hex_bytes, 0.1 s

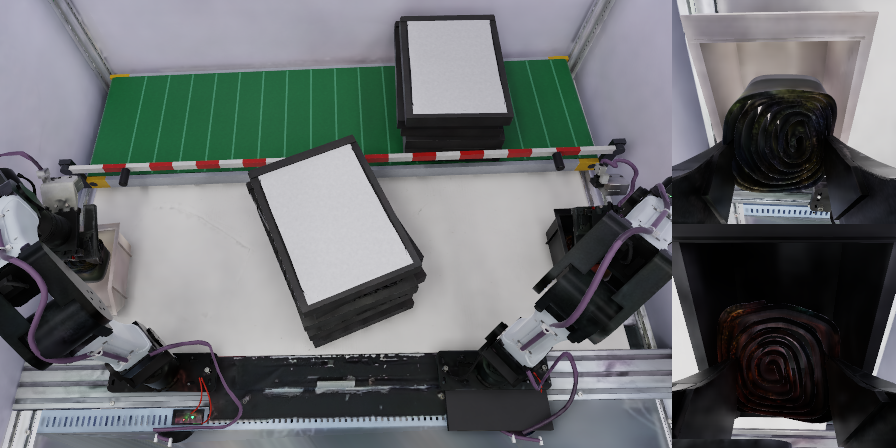R 462 888 385, -2 93 37, 100 1 1, 64. L -524 853 376, -3 96 26, 100 1 9, 63. Camera 953, -3 89 46, 100 4 0

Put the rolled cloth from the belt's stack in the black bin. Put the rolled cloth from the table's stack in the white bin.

800800800800800800B627E680E8247EE7E97F4BBF
